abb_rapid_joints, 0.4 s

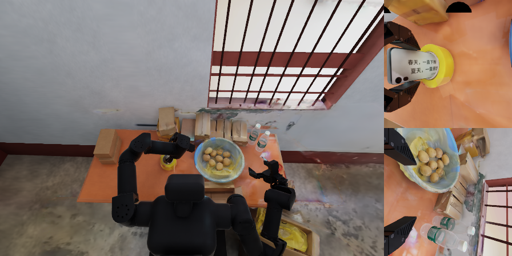R joints 27 -21 -49 -134 -10 52 63, 374 -433 175, 74 35 -58, 41 -91 -3, 108. L joints -97 13 -119 -93 3 75 -81, 465 138 107, 5 46 -89, -99 12 1, 73. Camera -191 -43 1388, 57 1 -82, 1 -100 -1
T_ROB_R: MoveAbsJ [26.8,-20.9,-48.7,-134.1,-10.2,52.1,62.5], vmax, fine, tool0;
T_ROB_R: g_MoveTo 107.8;
T_ROB_L: MoveAbsJ [-96.7,13.3,-119.5,-92.6,3.3,74.6,-81.3], vmax, fine, tool0;
T_ROB_L: g_MoveTo 72.7;

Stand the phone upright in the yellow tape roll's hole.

T_ROB_L: MoveAbsJ [-96.4,14.0,-119.0,-93.0,3.4,74.4,-80.8], vmax, fine, tool0;
T_ROB_L: g_MoveTo 96.9;
